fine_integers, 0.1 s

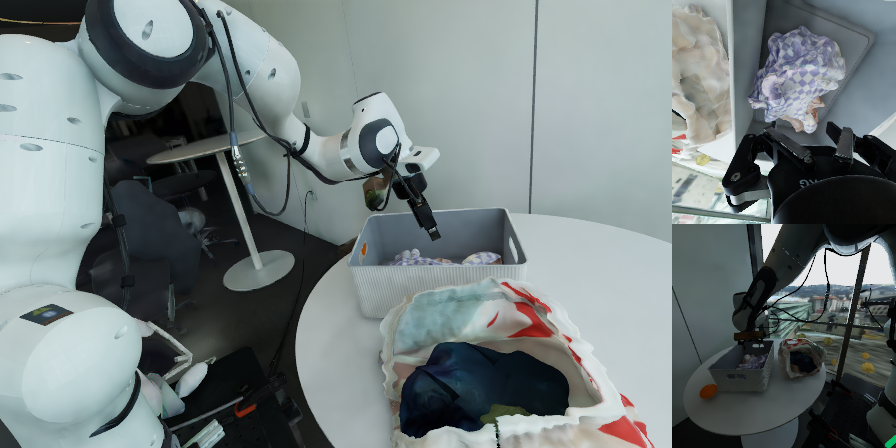R 669 172 180, 26 -15 -95, 50 87 0, 88. Camera 188 -392 556, 36 85 -40, 87 -46 -20
66914,17179,18028,7357,27474,-1151,8800

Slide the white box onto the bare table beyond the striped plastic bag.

65081,18502,21938,3951,28389,-652,8796
